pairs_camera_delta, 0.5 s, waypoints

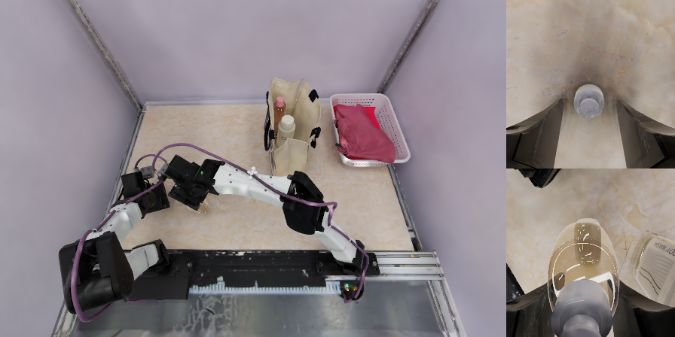R -199 103 802, -47 26 85, 37 -81 46, 49. L -364 136 899, -11 -3 99, 97 -24 10, 56. Camera 854, -3 -50 -86

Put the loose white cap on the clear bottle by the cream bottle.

R: position x=+13 y=-15 z=-32 rotation rx=-0.4 ry=+2.5 rz=+0.3 grip=-44 | L: position x=+0 y=+0 z=+0 grip=-56
